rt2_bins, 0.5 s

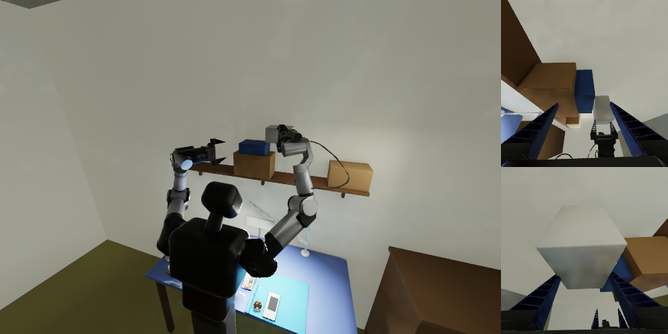R 522 -163 937, 91 42 -1, -1 1 -100, 87. L 475 171 834, 91 -42 0, 1 0 100, 103. Camera -552 -384 1150, 88 32 -35, 34 -94 0

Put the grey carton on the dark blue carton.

0 128 151 128 128 128 128 78 128 128 128 128 128 128 0
